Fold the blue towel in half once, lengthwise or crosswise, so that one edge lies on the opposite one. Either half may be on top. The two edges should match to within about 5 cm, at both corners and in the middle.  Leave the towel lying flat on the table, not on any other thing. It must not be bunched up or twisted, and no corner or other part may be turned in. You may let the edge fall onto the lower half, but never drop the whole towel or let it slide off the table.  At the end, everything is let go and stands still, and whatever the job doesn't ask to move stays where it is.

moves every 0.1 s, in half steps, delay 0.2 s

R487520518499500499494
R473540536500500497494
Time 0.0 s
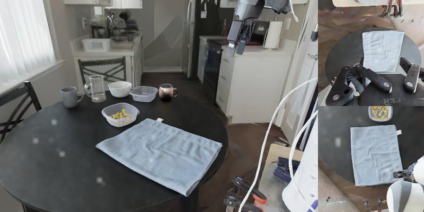C524 R564528413485599504439494421089e649470318

R460560551
R464552547
R463556551499498496494
R461558555499498496494
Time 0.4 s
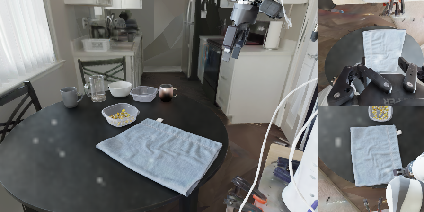C524 R562532416485599504438494421083e647467320

R456564561
R466550551
R464554553499496496494
R461556555499496496494
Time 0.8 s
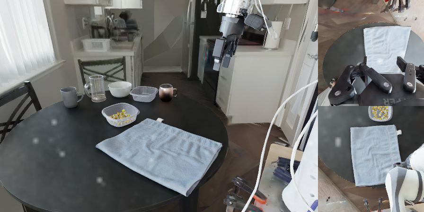C524 R557541423487599504438495422076e640462327

R457560562499496496495
R464546553
R463552554499496496493
R460556557499496499493
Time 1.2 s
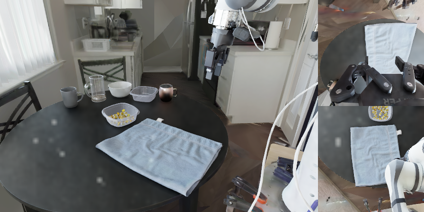C524 R552550428489599503438496422070e633457335

R454564562499496499493
R462550550
R460556551497496497493
R457562551497496497493
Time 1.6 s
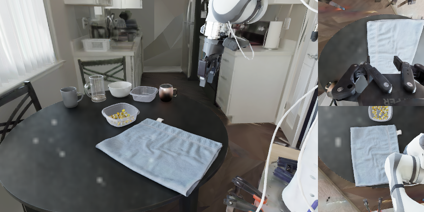C524 R548558434491600503439497421063e625454343

R454570556499498499495
R462556547
R463562548499498499492
R462566550499496499492
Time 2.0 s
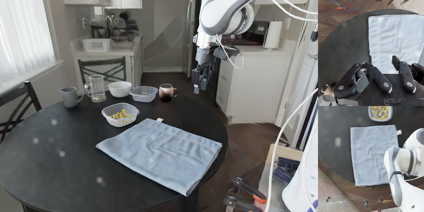C524 R544567439493600502439497421056e615453351

R459574552499496499495
R466558546
R466566546500498497494
R466570546500498497494
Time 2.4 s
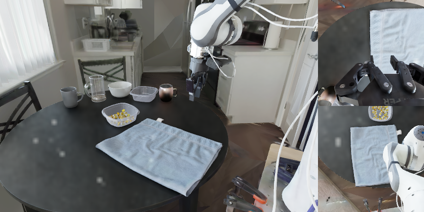C524 R541577444495600501439498421048e605454359

R463580548500498497500
R470562541
R470570541500498497500
R467574541500496497500
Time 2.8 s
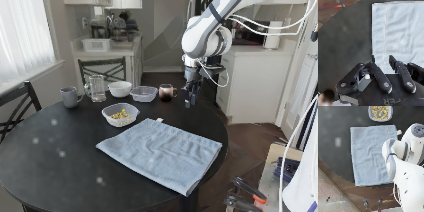C524 R537586448497600500439498420042e596456366

R466580540
R469568534499496499500
R472564532
R475554529
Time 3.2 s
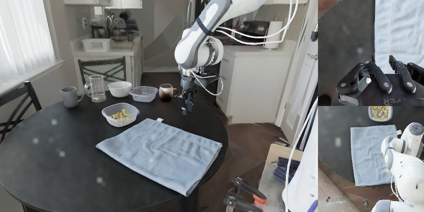C524 R535597452499600500440499420042e587460372

R479546528
R482540525
R484534524
R484528521
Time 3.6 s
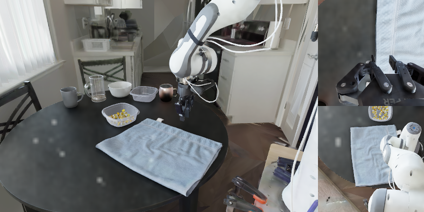C524 R533605454501600499440499420042e580464377

R485524519
R485522519
R487522518
R487522518
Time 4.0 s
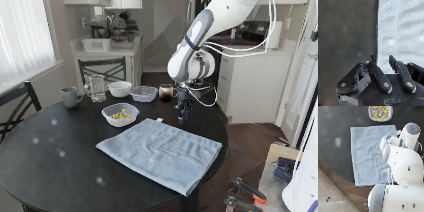C524 R533609455501600499440499420042e577467379

R487516515
R487510515
R488506514
R488502514
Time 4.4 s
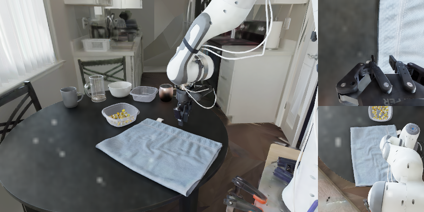C524 R532611455501600499440499420042e576468381

R490502512
R490502512
R491502511
R496502507
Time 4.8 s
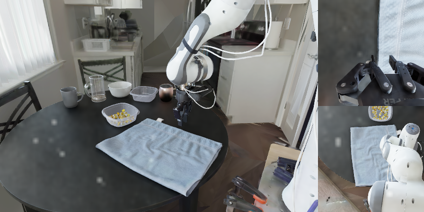C524 R532611456500600499441499420042e575468381

R497502503
hold
hold
hold
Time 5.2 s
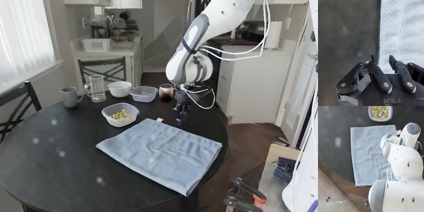C524 R531612457499600499441499419042e575469382

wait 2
R499516499500500497500
R500530497
R500540497
R499542499
R499538501
R499530501
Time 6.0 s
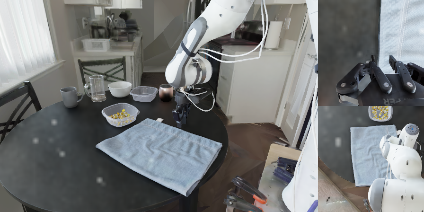C524 R531615456500600499441499419042e573470383

R498524504
R500520503
R499520501
R499518501
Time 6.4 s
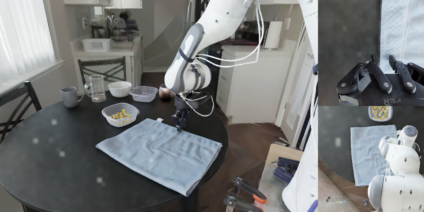C524 R531620456500600499441500419042e571473385

R499514501500502500460
R499512501500502500460
R500512500501500499462
R504512502501500499472
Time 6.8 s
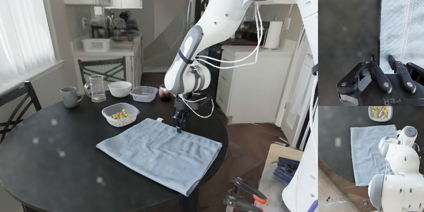C524 R531621456500600499441499419039e571473385

R506512500500500497480
R506516495499500496490
R506514495499500496491
R506512495500500497491
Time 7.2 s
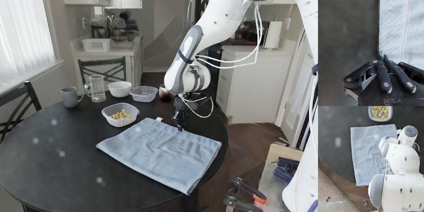C524 R530621457499600500440499420009e571473386

R506512495499500499491
R506510495
R506510495
R504510496
R504510496
R504510496
R504510496
R504510496
R504510496
R504510496
R504510496
R504510496
R504510496
R504510496
R504510496
R504510496
R504510496
R504510496
R508464506
R511418517
R504374513
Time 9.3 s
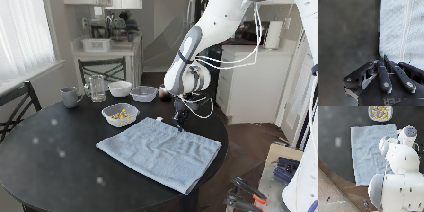C524 R530621457499600500440500420009e571473386

R496332504
R495354494
R483352467500502497491
R476358445503504494491
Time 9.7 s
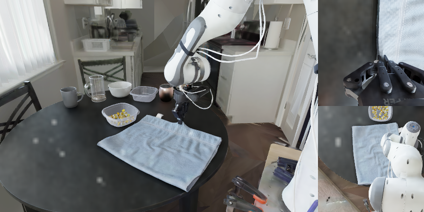C524 R529610460500600500442500419009e574470383

R463364420515504486491
R451364401523504481491
R453386394528504480491
R461408397526506481491
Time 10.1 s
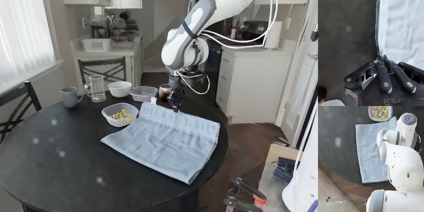C524 R523594455503600504442505419009e580463374

R469426408525506482491
R489446439517506486491
R488456443517506486491
R486462442520506487491
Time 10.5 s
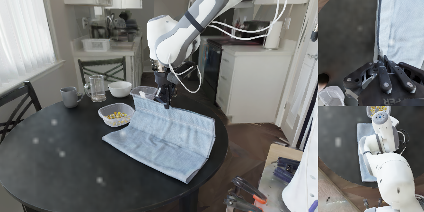C524 R512583440512598516444520420009e583459365

R477462431523506484491
R481462444520506487491
R476468445522506485491
R473476448525506485491
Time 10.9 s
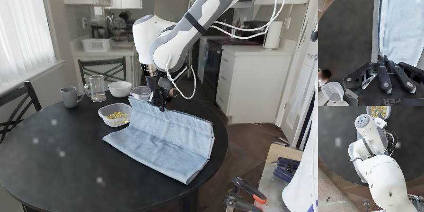C524 R507582430518595524445530422009e583459362

R466484447527506483491
R472488461522506485491
R467498462523506484491
R467506465526506484491
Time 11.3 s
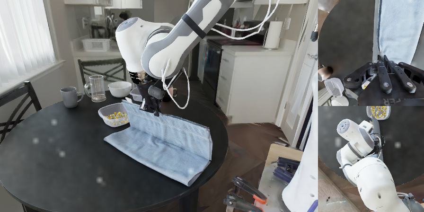C524 R502582420524592532448540425009e579459359

R460514460530506483491
R467506471526506487491
R464514471519504491491
R465520475514506495491
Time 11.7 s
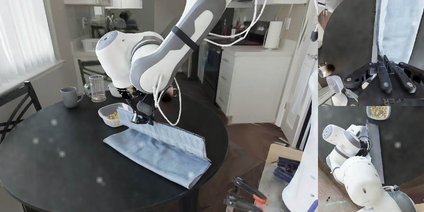C524 R496587411531586540451550429009e572463357

R464528473513506496491
R472516482511506498491
R472524482511504498491
R471534483510504499491
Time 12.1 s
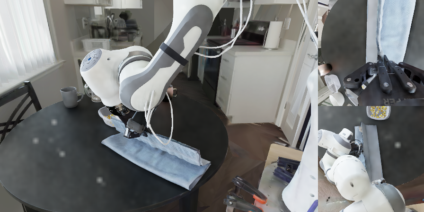C524 R491595404533584543452554430009e564468356

R471540483510504499491
R473532489508504500491
R476532495508504503491
R477528502507504504491
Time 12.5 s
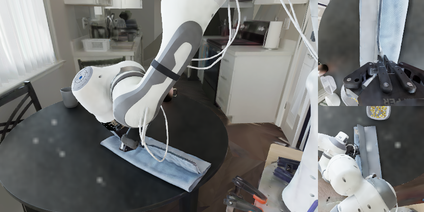C524 R489603399535583544453556431009e557472355

R481522506507504504491
R483516508507504504491
R483512508507502504491
R484510509507502504491
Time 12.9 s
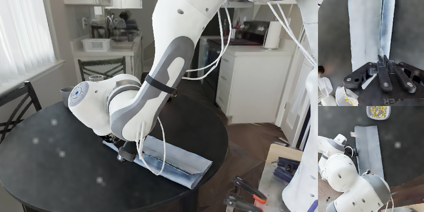C524 R487610397536583544453556432009e552477355

R484512509507502504491
R483514508505504506491
R484518507505504506491
R484518507505504506491
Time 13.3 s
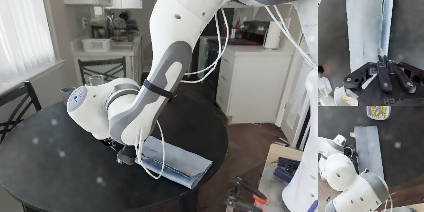C524 R487612397536582544454557432009e551478354

R486514508505504506491
R487510509505502506491
R488504511504502507491
R488502511504502507491
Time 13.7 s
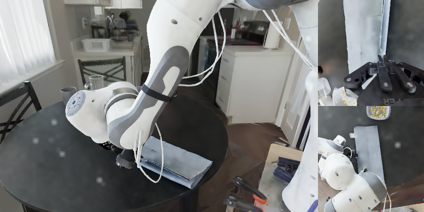C524 R486615396537582544454557432009e549480354

R488498511504502507491
R488498511504502507492
R488498511504502507492
R491498511503502506492
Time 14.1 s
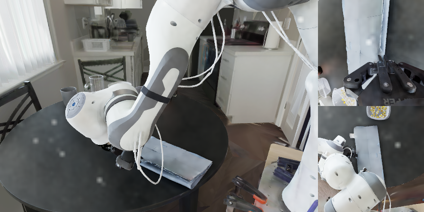C524 R486615396536582545454558433009e549480354

R494498508
R497498506
R498496504
hold
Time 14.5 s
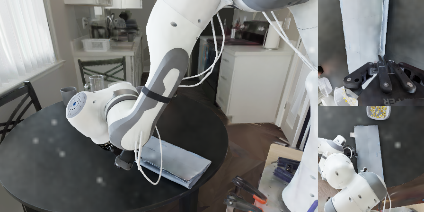C524 R485616397535582545451557434009e549480354

hold
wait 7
R501496499501500499524
R501498499501500499524
R501498499501500499522
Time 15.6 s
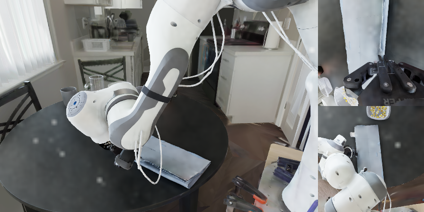C524 R484616398534582545451557434009e549480355

R501498499501500499513
R501498499501500499505
R501496499
R503498497
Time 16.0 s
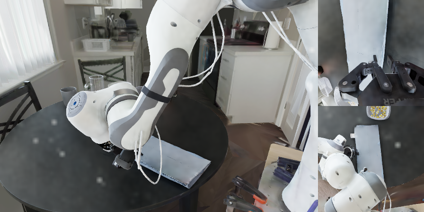C524 R484616398534582546451557434032e549480355

R503498497
R504498499
R503498500
R504498502
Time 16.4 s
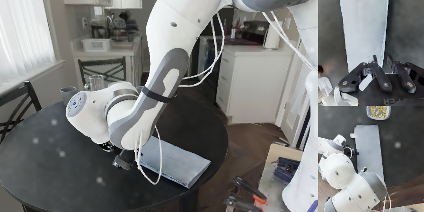C524 R484616397534582546451557434032e549480354

R504498502
R502458476490500507524
R502418452478500515524
R517382427472500520540
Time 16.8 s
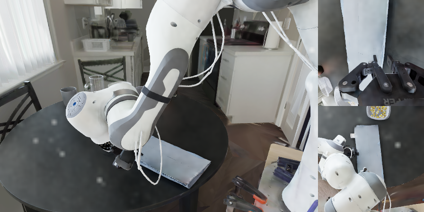C524 R484615397534582546451557434034e550479354

R540358411467500520540
R565352406467498520536
R565394431474498513527
R577400433476496512518
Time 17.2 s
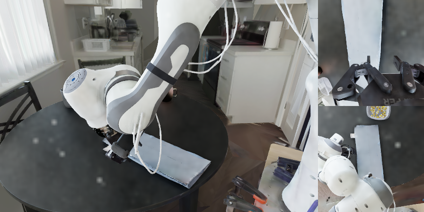C524 R482605391529587540447550431062e556473354

R562438453481496506510
R548464466486498505500
R533484480489498502500
R525496485490498501500
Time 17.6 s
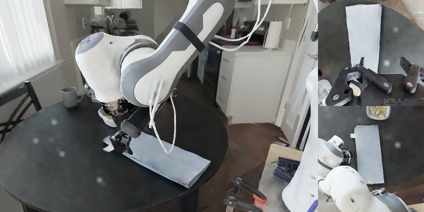C524 R489588382523592532444540427089e573462352

R517500489490498501500
R513500488490498501500
R509496492491498503500
R503496494494498503500
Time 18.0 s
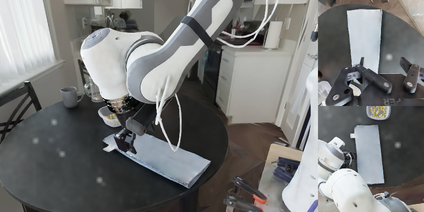C524 R492587380523592531444539426089e576460352

R500496497
hold
hold
R497504500
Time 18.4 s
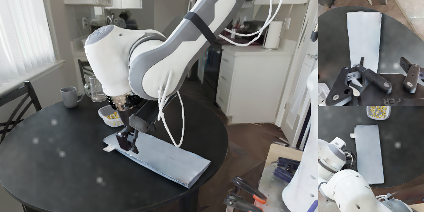C524 R493586380522593528445536425089e578459352

R497504500
hold
hold
hold
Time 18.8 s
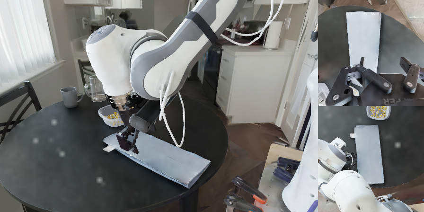C524 R493586380522593528445535425089e578459352

hold
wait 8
R496498501
hold
hold
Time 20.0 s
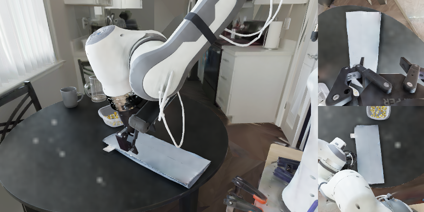C524 R493587380522594528445535425089e578459352

done
